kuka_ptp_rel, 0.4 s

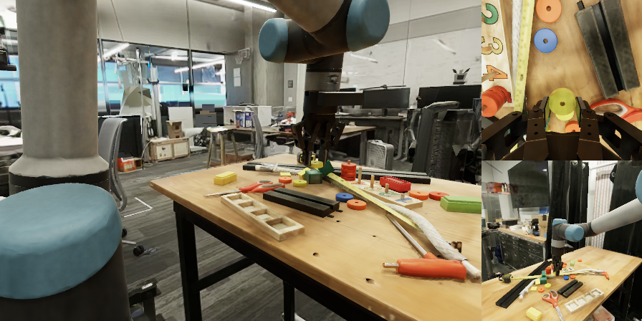R joints -189 -84 107 -114 -84 101, 527 79 85, 3 10 -99, -94 34 0, 33. Camera -15 -306 218, 62 76 -21, 77 -64 -2

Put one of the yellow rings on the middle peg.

PTP_REL {A1 -3.63, A2 5.51, A3 -5.57, A4 0.48, A5 0.06, A6 -3.67}
GRIP(0.0)
